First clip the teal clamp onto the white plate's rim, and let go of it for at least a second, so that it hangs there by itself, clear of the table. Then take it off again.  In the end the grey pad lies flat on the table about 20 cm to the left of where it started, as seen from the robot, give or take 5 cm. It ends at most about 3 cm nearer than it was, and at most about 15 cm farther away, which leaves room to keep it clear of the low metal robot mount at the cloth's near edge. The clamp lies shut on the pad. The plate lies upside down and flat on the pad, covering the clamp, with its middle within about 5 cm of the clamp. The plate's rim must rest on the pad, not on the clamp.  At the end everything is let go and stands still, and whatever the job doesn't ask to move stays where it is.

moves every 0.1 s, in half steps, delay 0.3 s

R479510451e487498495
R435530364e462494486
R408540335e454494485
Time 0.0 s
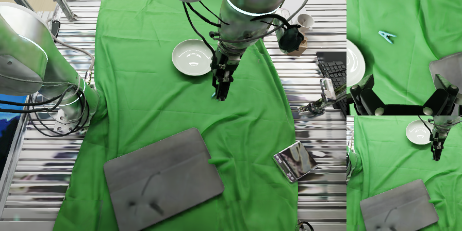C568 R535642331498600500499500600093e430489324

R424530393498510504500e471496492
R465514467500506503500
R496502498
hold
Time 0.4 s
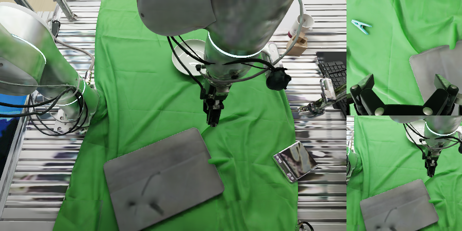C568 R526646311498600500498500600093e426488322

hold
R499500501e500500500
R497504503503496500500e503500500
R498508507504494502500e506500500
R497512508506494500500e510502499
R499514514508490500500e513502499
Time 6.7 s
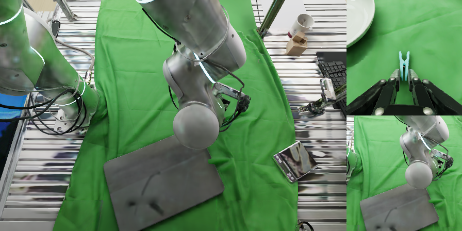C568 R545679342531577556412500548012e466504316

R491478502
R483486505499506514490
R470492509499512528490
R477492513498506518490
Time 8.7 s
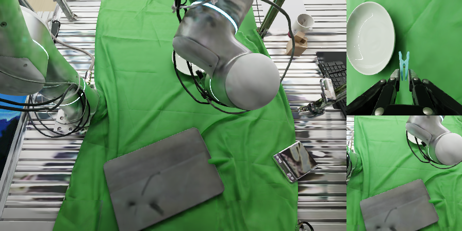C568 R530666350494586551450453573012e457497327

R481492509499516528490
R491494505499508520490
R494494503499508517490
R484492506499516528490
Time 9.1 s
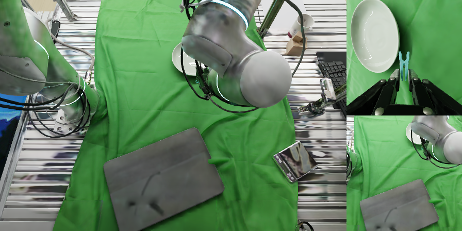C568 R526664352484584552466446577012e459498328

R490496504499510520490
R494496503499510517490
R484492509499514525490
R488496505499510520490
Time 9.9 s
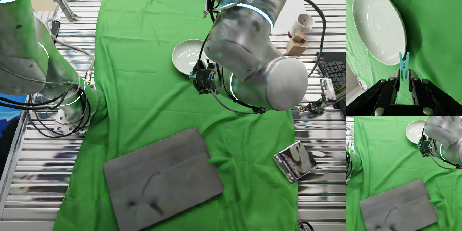C568 R519662356467576556498441580012e466502329

R493498504499512517490
R493498504499510517490
R491498502501508516490
R494500503501508513490
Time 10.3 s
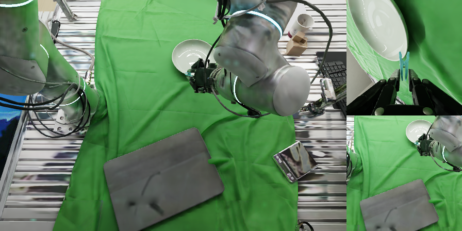C568 R516661358460571558513441580012e470505329

R494500503498508513490
R493500501500508511490
R494498503501506510490
R494500500500506511490
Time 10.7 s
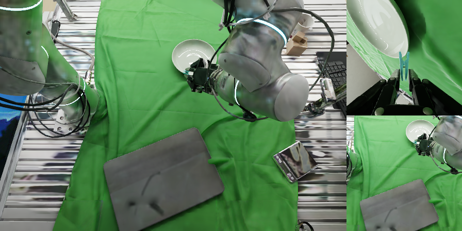C568 R513660359456566561524444579012e473507329

R497500500500506508490
R499500501500504506490
R497500500500504506490
R499500501500504506490
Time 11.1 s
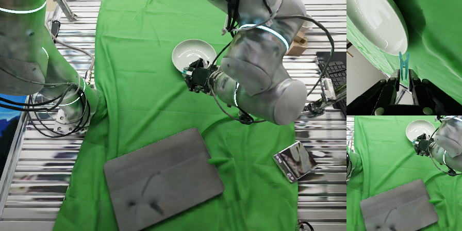C568 R512660360454563562531446578012e475509329

R497500500500504508490
R496498501500504508490
R497500500500504506490
R497500500500504506490
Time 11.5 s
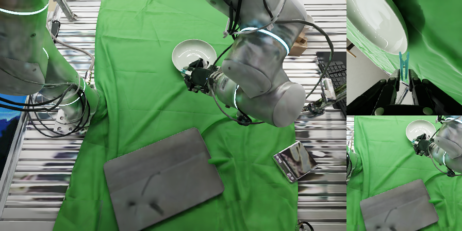C568 R511660361453561563536447577012e477510329

R497500500501504507490
R496500501501504507490
R497500500498506507490
R497500500498506507490
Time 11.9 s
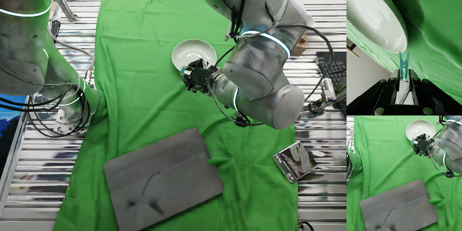C568 R510660361451559565540449576012e478511328

R497500500
hold
hold
hold
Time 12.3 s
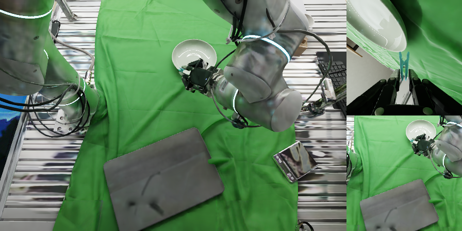C568 R509660362450557566544451575012e479512328

hold
R501504501
R503508506
R503512506
R503512506
R503510506
R504508507
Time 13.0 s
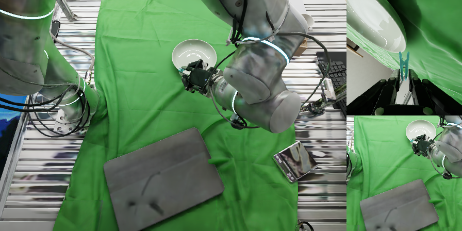C568 R509661362451556566545452575012e480513328

R504506507
R501506507
R501506507
R501506507
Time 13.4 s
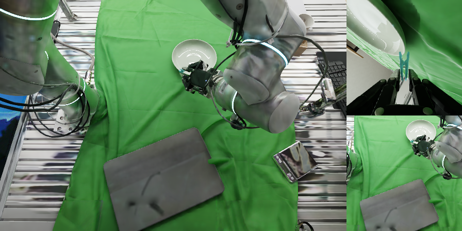C568 R510663362451557566546452575012e481514329

R503506506
R503506506
R503506506
R501506507
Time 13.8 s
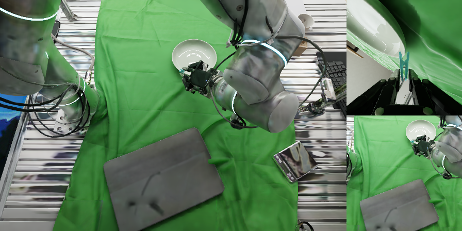C568 R510664363451557566546452575012e482515329

R501506507
R501504507
R503504506
R503504506
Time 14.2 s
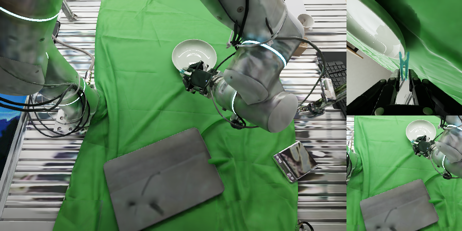C568 R510665363451557566546452575012e482515329

R503504506
R503504506
R501502504500498500532
R501502504500498500532
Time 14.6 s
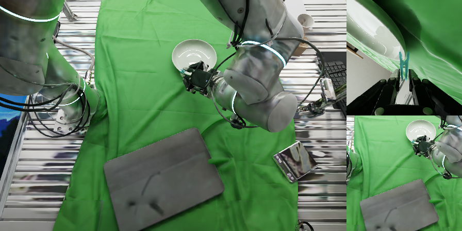C568 R511665364451557566546452575012e483516329

R498500504500500500532
R498500504500500500519
R499500501500500500506
hold
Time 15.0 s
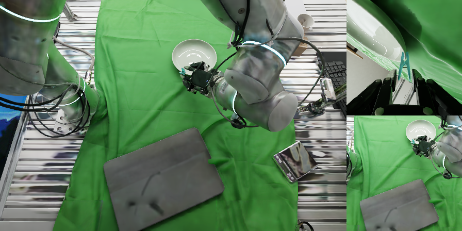C568 R511666364451557566545452575031e483516329

hold
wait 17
R500500500500500500460
R500500500500500500460
R500500500500500500460
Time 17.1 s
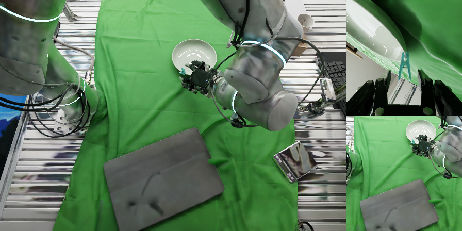C568 R511666364451557566545452575044e483516330

R500500500500500500476
R500500500500500500488
R500500500500500500488
R499494499500500500488
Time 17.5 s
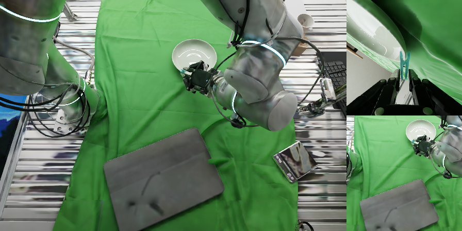C568 R511666364451557566545452575012e483516329

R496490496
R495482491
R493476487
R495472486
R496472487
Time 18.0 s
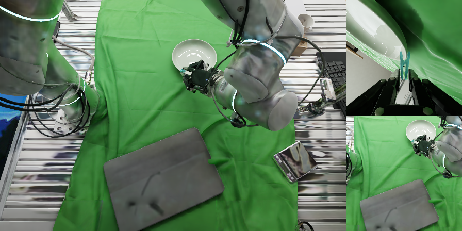C568 R511665364451557566545452575012e482515329

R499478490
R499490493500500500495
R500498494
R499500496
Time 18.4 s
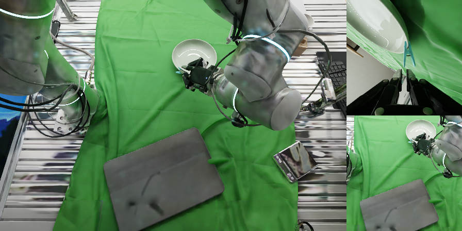C568 R510660363451556566545452575003e479513329

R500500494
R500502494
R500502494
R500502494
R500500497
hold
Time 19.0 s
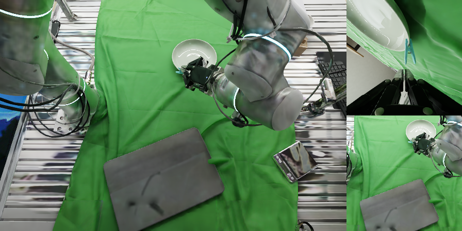C568 R510659363451556566545452575000e479512328

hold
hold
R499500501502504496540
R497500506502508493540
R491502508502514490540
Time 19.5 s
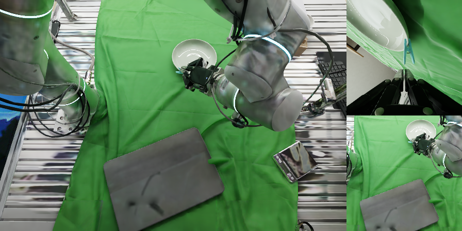C568 R509659362451556566545452575000e479512328

R487502512503516486530
R478506509505514490517
R474508505503510494500
R479512503500508497500
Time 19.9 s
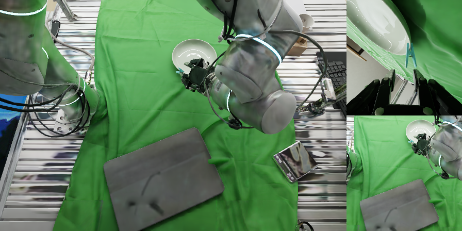C568 R511660363459559570546448572036e475509327

R483510505500506497500
R486510505503506497500
R487508504503506497500
R487508501
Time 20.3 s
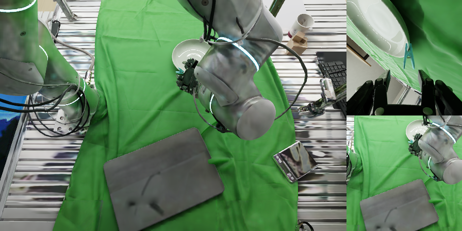C568 R508662364467560573548444568046e471506326

R490506504500504497500
R491506505
R491504505
R495506507
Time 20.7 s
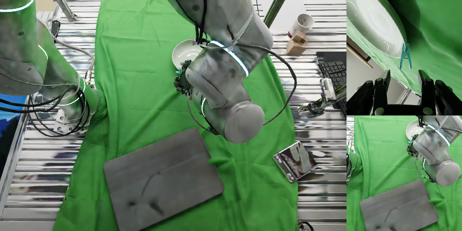C568 R506663364470560574548442566046e470505326

R500506508
R498506510
R498506510
R500506508
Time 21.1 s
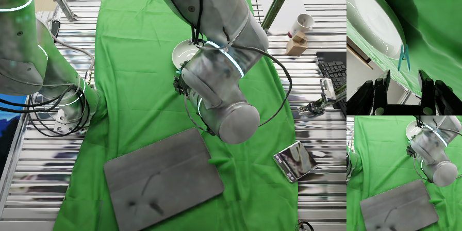C568 R506664364472560575549442565046e470505326

R500504508
R502504509
R502504509
R502504509
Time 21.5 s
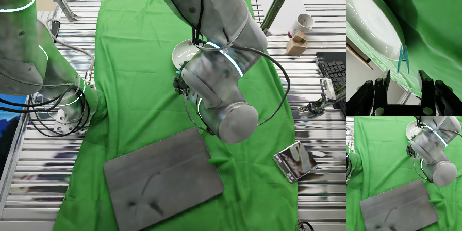C568 R506665365472560575549442565046e471505326

R504504507
R505504509
R505504509
R505502506
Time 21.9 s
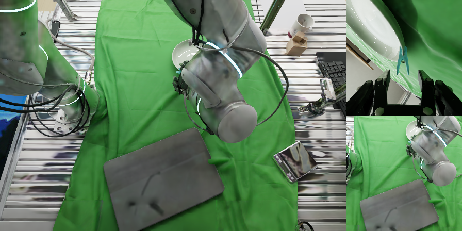C568 R505666365471560575549442565046e471506326

R504500504
R504500504
R504498504
R504498504
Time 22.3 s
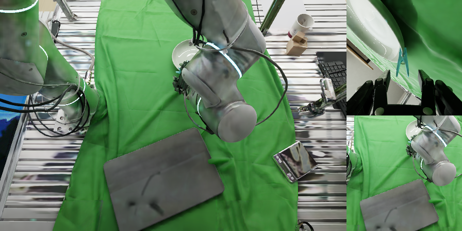C568 R505667366471560575549442565046e472506326

R504500504
R503500503
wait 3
R500500500501502499460
R500498500501502499460
R499500499500502500460
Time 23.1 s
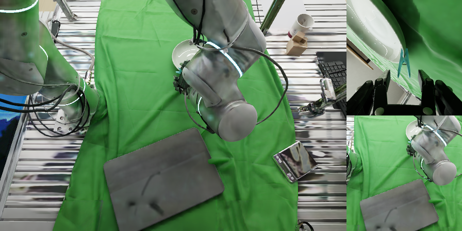C568 R506667366471560575549442565046e472506326

R496500498499500501473
R494500500500500500488
R497500500500500500488
R496496498501500501488
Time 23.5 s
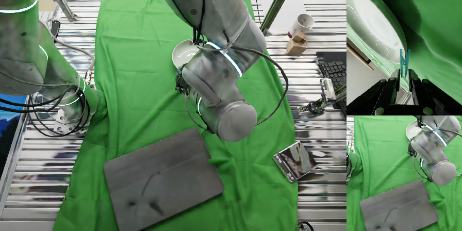C568 R507667367472560575549442565012e472506326

R495490494
R493484490
R491480487
R491474490
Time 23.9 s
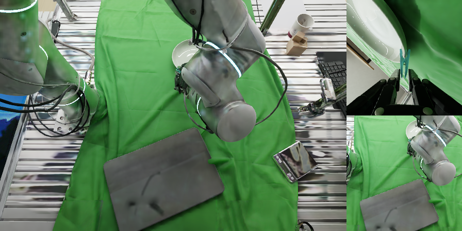C568 R506666367472560575549441565012e471506326

R492472491
R496474493
R497484494
R499494496
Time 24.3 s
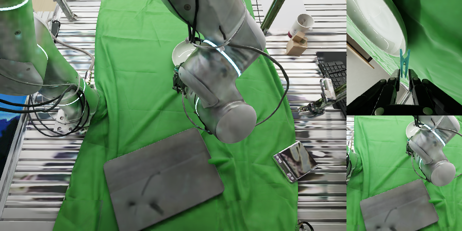C568 R504662365472559575549441565012e468504325

hold
hold
R500502494e497498500
R505502490499500496490e496498496
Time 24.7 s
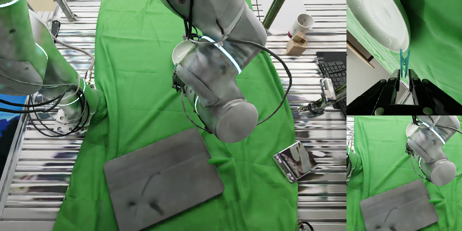C568 R504659365472560575549441565012e465502325

R511502482500500489490e493496490
R512504475504498483490e492496486
R516506464504500480490e494498479
R520506457504500478490e490498474
R521506449503498473490e487496468
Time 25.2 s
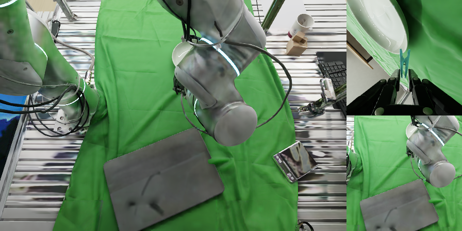C568 R505660362475561575545438565012e464501324

R522506442501498469490e485496465
R521508434501498466490e482496465
R520508427500498465490e482496462
R519508420497498462490e478496461
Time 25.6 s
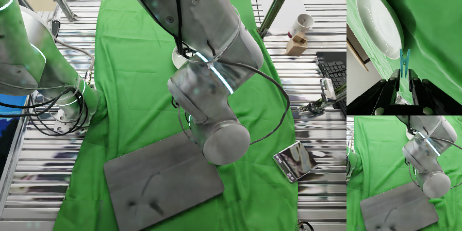C568 R509661352485563576530430564012e463501318

R518508416496496460490e473494459
R514508411493496460490e471496459
R510508407490496460490e469494460
R503506405489496458490e465494462
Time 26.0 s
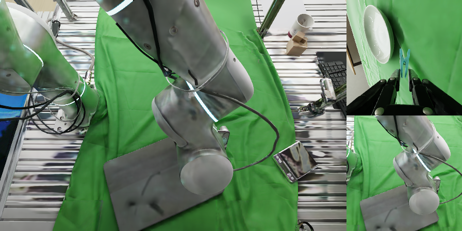C568 R513663337500566575507425566012e459500311

R498506404488494460490e463494463
R493508401485494463490e463496466
R489506399480494464490e460494469
R483506402479494465490e459494473
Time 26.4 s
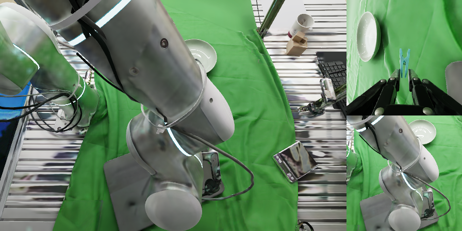C568 R515665318516569570479433571012e453499304

R477504407479494468490e460494474
R474504410479494471490e461496476
R473504414477494472490e461496479
R471504421478494474490e464496481
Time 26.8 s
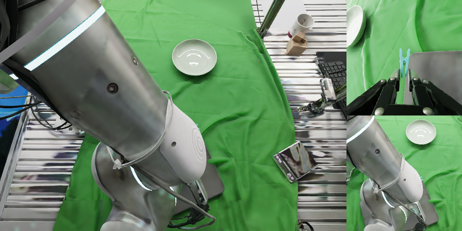C568 R513667298531572562458452577012e445498298

R468502429480494478490e467496484
R468502432480494481490e468496486
R471502439479494484490e469496490
R473502446484496488490e473498492
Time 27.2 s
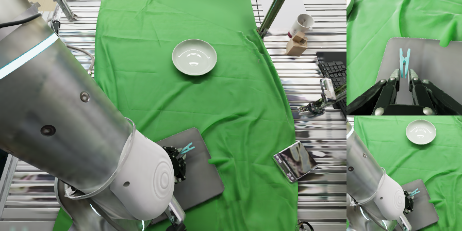C568 R507668280542574552445476580012e438497294

R476500459486496491490e479498495
R480500467488496492490e482498498
R485500478490496493490e487498498
R491500487494498497490e492498500
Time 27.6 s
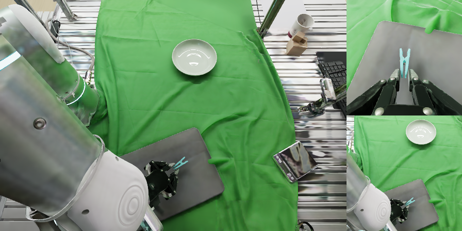C568 R501669268548576544439493579012e433497292

R496500496e497500500
hold
hold
hold
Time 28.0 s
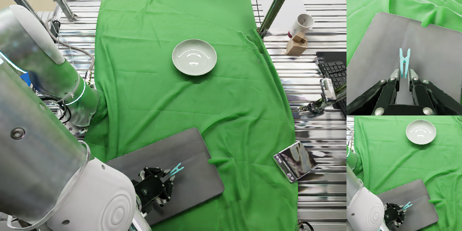C568 R498669264550577540437500578012e431497291

hold
R504510502
R504520502
R504522504
R503518500
R506516497
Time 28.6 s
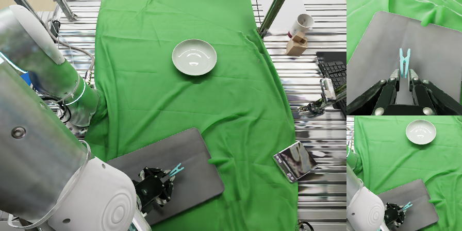C568 R498670264550577540437500578012e431497291

R506512495
R506508495
R506504495499500499532
R506500495499500499532
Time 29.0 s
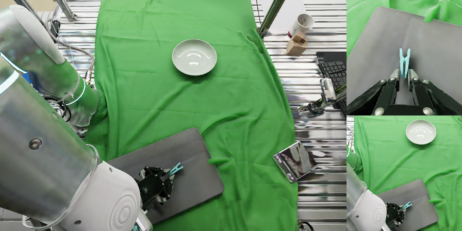C568 R498673265549577540437500578012e433499288

R506498495500500500532
R505498493500500500520
R505498493499500499506
R503500494
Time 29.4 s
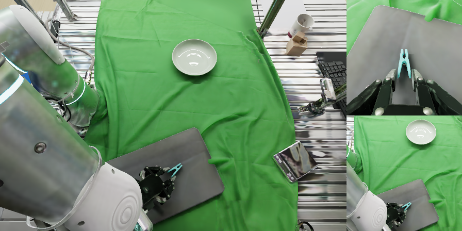C568 R498674265550577540437500578031e434499287

R501488499500502500540
R501476499500500500540
R499468499500498500540
R499468501500500500533
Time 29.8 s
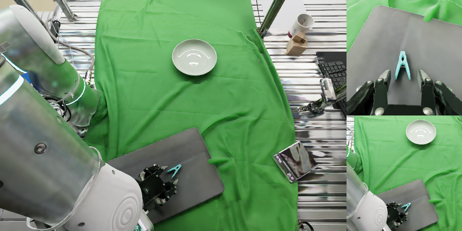C568 R499674265550577540437500578045e433499288

R497470500499500499520
R496476504500500500507
R493488504
R493498504
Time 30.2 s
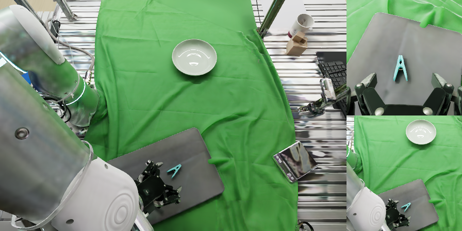C568 R500668264550577540437500578090e431497291

R494502505
R494502505
R496502504
hold
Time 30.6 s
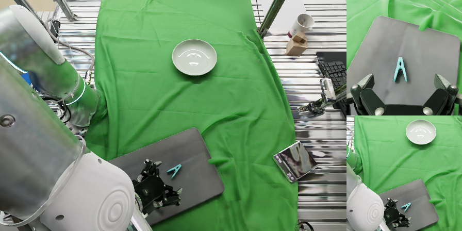C568 R499666264550577540437500578093e429496293

hold
hold
R493504495499498501500e500500500
R474514486494492505500e501500499
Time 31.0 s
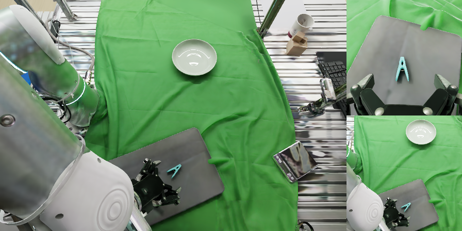C568 R499666264550577540437500578093e429495293

R446526471485486511500e501500499
R424536456478480517500e501500499
R410538447476474522500e503502497
R409534437472468523500e504502496
R411528424471464521500e506502497
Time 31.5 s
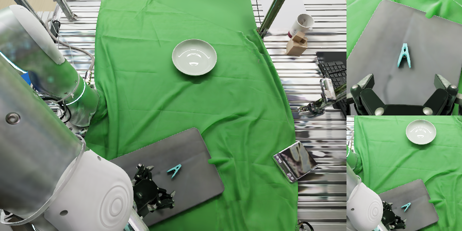C568 R491670259542583537431502573093e429496293

R423520422469460520500e506502497
R436512415468460518500e504502496
R454504420471460516500e504502496
R473500432475460515500e504502496
